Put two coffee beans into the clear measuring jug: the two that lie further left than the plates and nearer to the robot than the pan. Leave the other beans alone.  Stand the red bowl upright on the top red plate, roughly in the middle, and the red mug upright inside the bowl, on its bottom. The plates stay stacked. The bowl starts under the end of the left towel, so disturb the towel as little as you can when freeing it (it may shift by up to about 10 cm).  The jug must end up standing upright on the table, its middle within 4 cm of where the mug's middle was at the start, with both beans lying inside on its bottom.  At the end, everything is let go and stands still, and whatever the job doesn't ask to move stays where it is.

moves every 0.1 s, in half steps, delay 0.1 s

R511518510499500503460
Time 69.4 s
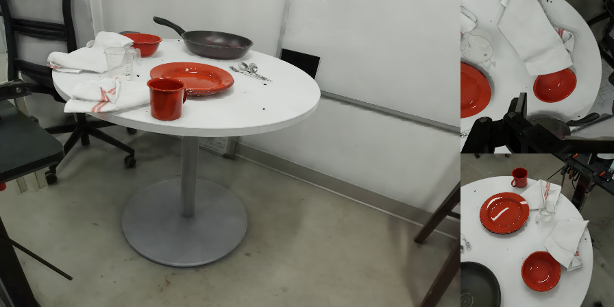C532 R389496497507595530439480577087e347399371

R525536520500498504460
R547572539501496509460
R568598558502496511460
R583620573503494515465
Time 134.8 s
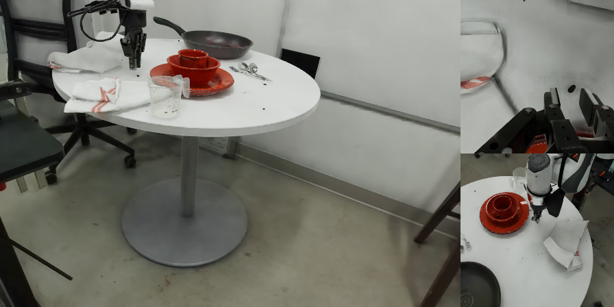C532 R434584487499600497517503598028e386434425

R506530517506500498500
R505520518508500497500
R505516518508500497500
R504516517506500498500
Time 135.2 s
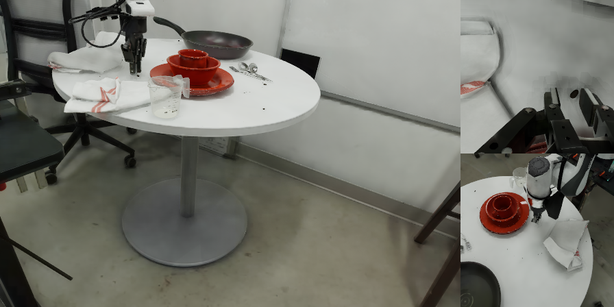C532 R434587487499600497517503598028e387436427

R503516515506500498500
R503518515506500498500
R501518513506500498500
R502518511
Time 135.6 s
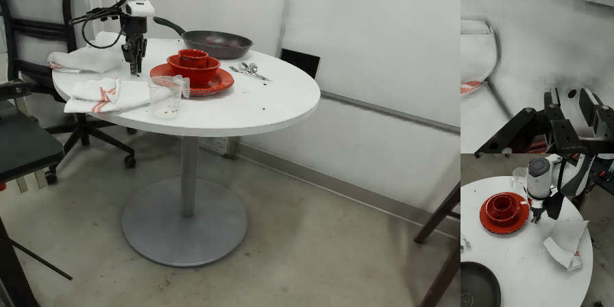C532 R435587488500600498517502599028e387437427

R502516511
R504512509
R504512509
R504510509
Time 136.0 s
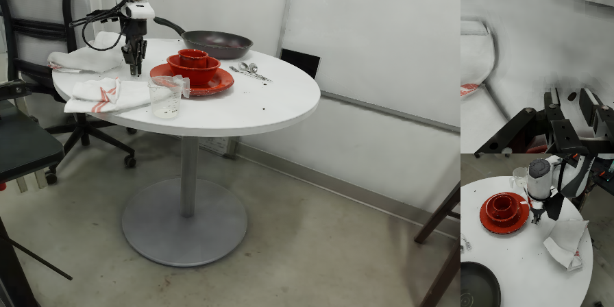C532 R435588488500600498517502599028e387438427

R501510509
R501510509
R501510509
R502508506503500501472
R500506504503500501472
R501504502501500502474
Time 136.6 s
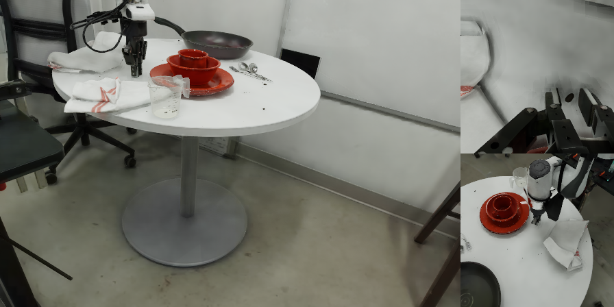C532 R435589489501600499517501599021e388438428

R500504500501500502483
R497504499500500500492
R497504499500500500493
R497504499500500500493
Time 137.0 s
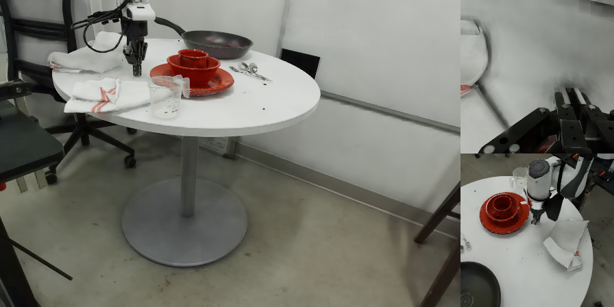C532 R435589489500600500517500598007e388438427

R497504499
R497504499
R499504498
R499504498
R499486498
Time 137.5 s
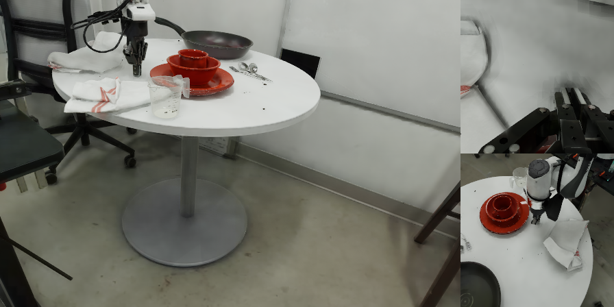C532 R435589489500600500518500598007e388438427

R499466498
R499448498
R499430498
R498432497
R495442492
R491454482
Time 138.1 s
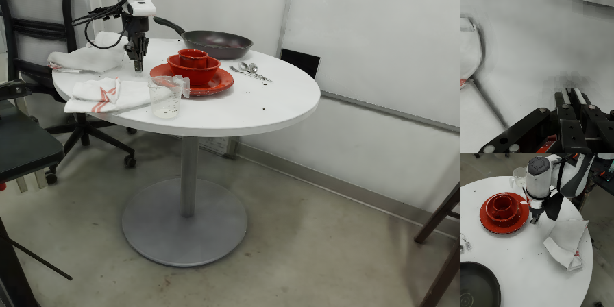C532 R436586492501600502517498598007e388437427

R489464479495500503493
R489468476495500503493
R490468478495500503493
R493468481
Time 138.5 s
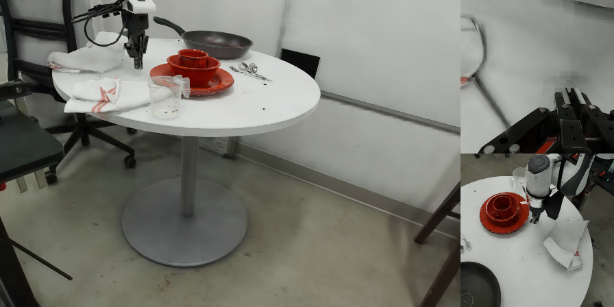C532 R436584491501600502517498598007e387435426

R495472489
R496482493
R496494498
hold
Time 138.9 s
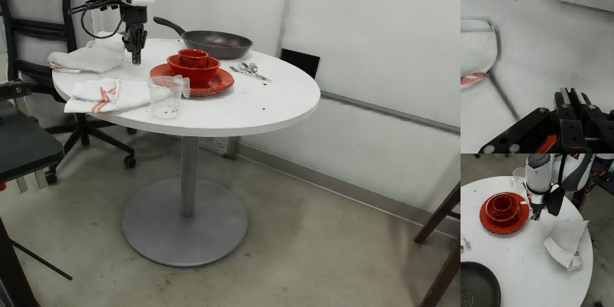C532 R435580489500600500517500598007e386432424

R501508502
R505508504
R506508506
R506506506
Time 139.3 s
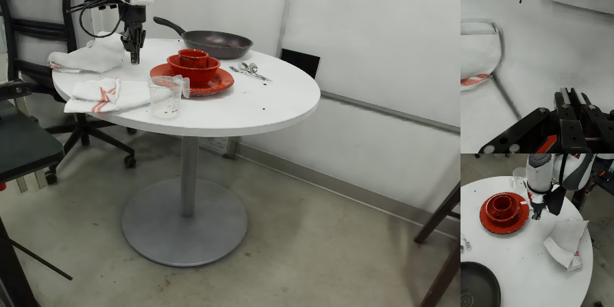C532 R434580488500600500517500599007e385431424

R504508507
R504506507
R504506507
R505506508
R505504508
R504502507
R503502505
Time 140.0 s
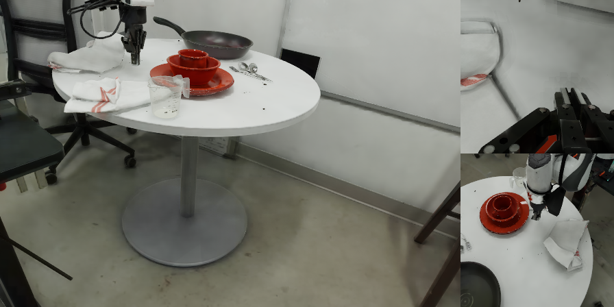C532 R434580489500600500517500599007e386432424

hold
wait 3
R511486481
R520474461
R538452423
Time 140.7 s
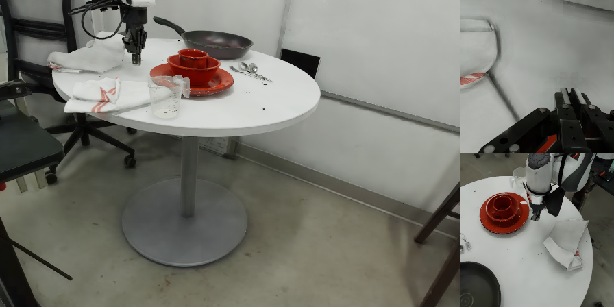C532 R436581489500600500517500598007e386432424

R551428391
R555408364
R554396351
R548392345
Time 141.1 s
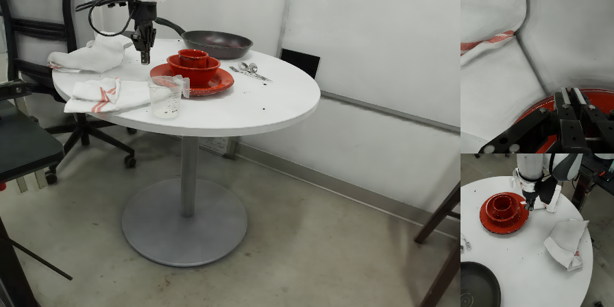C532 R446574477501600500518500598007e388427417

R538394345
R533396345
R530398347496496505493
R531398349496496505493
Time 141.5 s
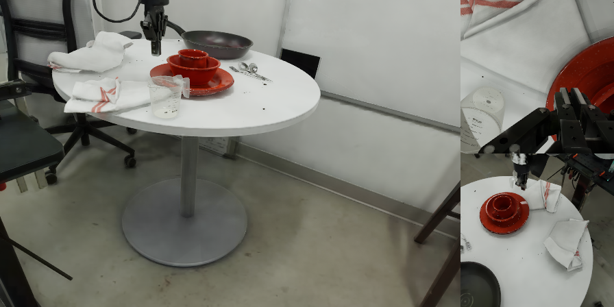C532 R458561456502600501519498598007e388417404

R532400351496496505493
R532424353498496504493
R533448355498496504493
R513522394496496505493
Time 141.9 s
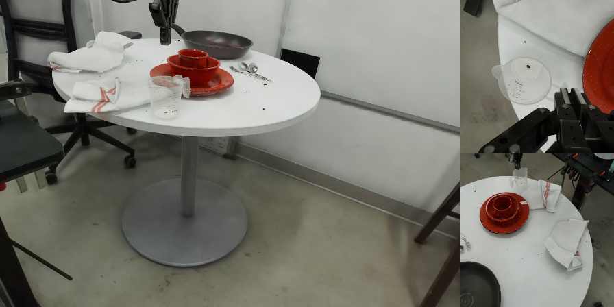C532 R468549436502600501519498598007e386411393

R494588435496496505493
R481630474496496505493
R482650497
R488640503
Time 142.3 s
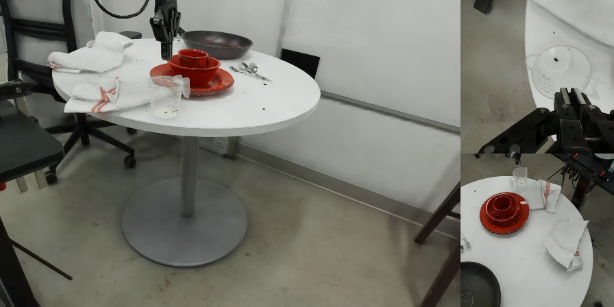C532 R469558425501600500518500598007e390413392

R497618502
R506580501
R511550502
R510528505
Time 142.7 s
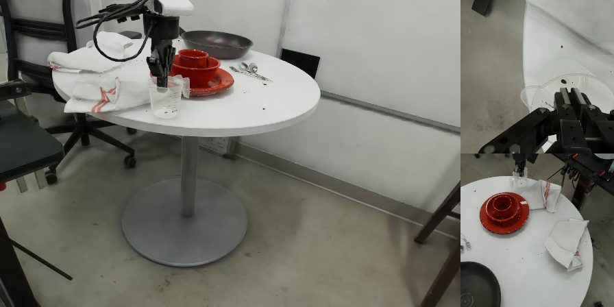C532 R467575425500600498517502598007e399422399

R506516506
R504510507
R502508506
R500504504
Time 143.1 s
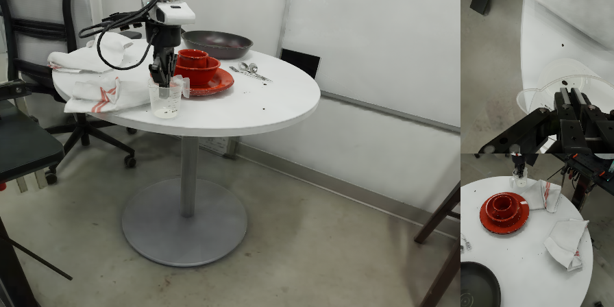C532 R468578425500600498517502598007e401424400

R500502504
R499502503
hold
hold
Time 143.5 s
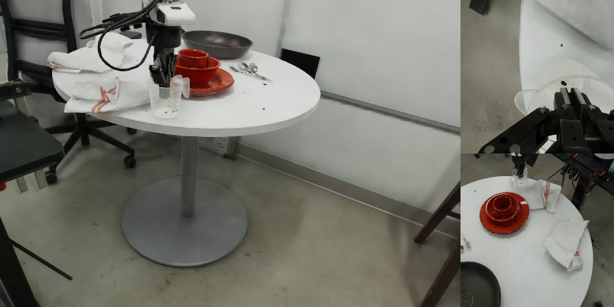C532 R468579425500600499517501599007e401424400

hold
hold
hold
hold
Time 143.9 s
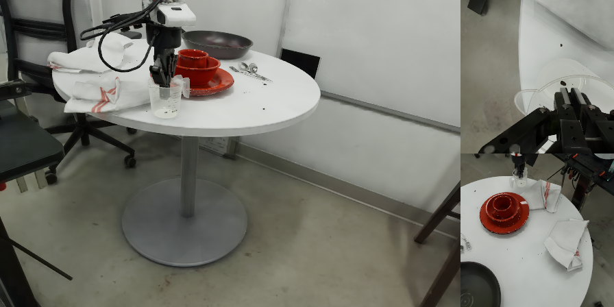C532 R468579425500600499517500599007e402424399

hold
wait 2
R500500500500502500514
R500500500500502500507
R500500500500500500507
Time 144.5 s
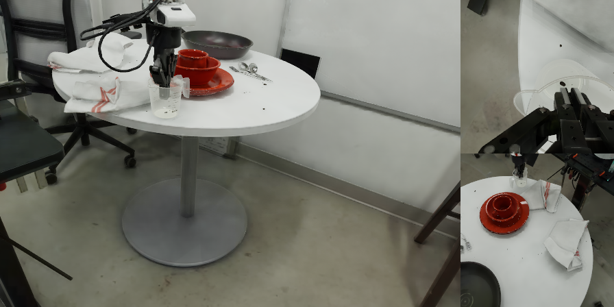C532 R468579425500600500517500599011e402424399

hold
hold
hold
hold
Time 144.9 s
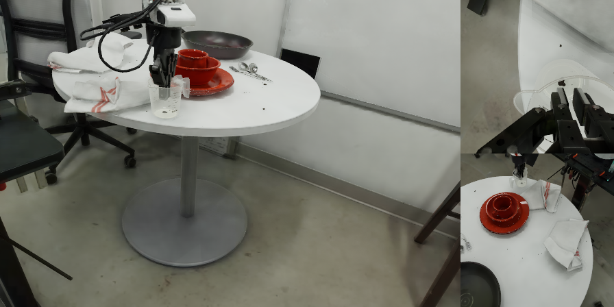C532 R468579425500600500517500599014e401424399

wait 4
R500480500
R500460500
R500420500
R498382497
R490358492
R481348489
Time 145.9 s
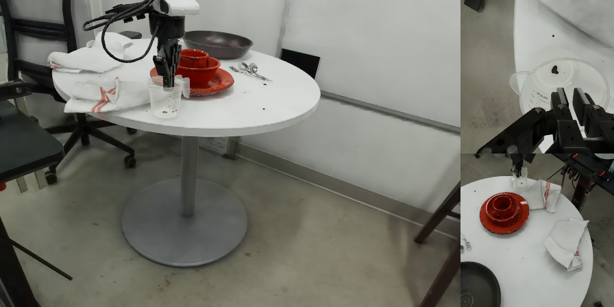C532 R471571427502600501517498599014e398421397

R473372484
R468402483496502505500
R466442481496504505500
R468470480493504504500
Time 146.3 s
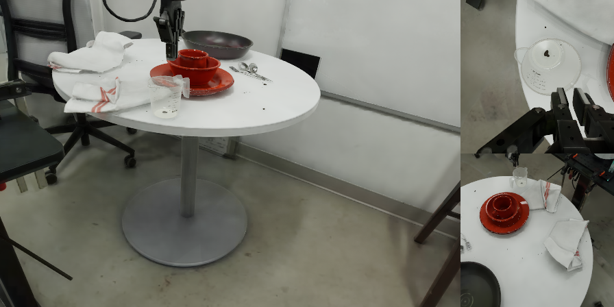C532 R472554428502600503516497599014e390413392

R473488480493504504500
R475492480493502504500
R478492484493502504500
R480490484493502504500
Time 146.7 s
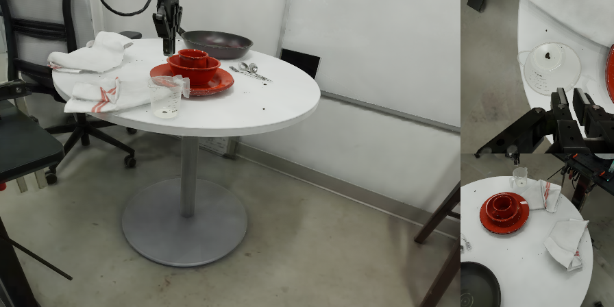C532 R471553427501600503516497599014e388411390

R482488488495502503500
R487488491
R492490495
R496496498
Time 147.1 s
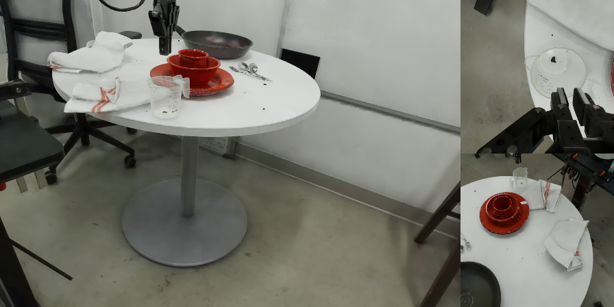C532 R469552426500600500517500599014e387410390

hold
hold
R503504501
R504504502
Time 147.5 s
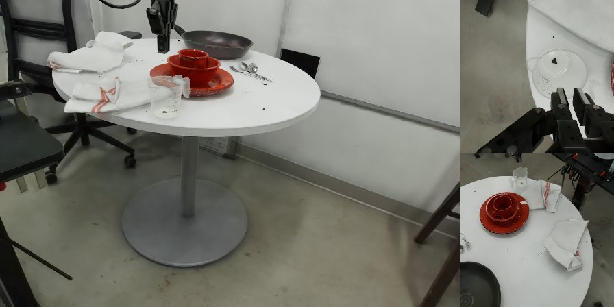C532 R468551425500600500517500599014e386410389

R504502502
R504502502
R504502502
R504502502
R504502502
R504502502
R504502502
R504502502
R504502502
R504502502
R504502502
R504502502
R503502501
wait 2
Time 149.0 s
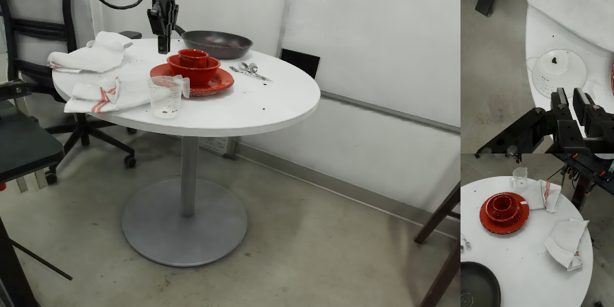C532 R468551425500600500517500599014e387410390

done
